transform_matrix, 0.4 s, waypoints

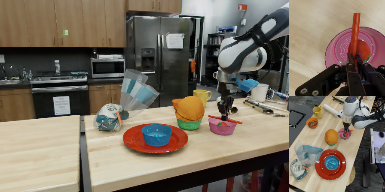R 394 -122 63, 0 -2 -100, -21 98 -1, 8. Camera -63 645 373, 79 -57 -24, -59 -81 -1
matrix: -0.977 -0.211 -0.002 0.394 -0.211 0.977 -0.015 -0.122 0.005 -0.015 -1.000 0.063; gripper: 0.008

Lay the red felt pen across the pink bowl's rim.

matrix: -0.978 -0.210 0.003 0.399 -0.210 0.978 -0.005 -0.124 -0.002 -0.005 -1.000 0.064; gripper: 0.000
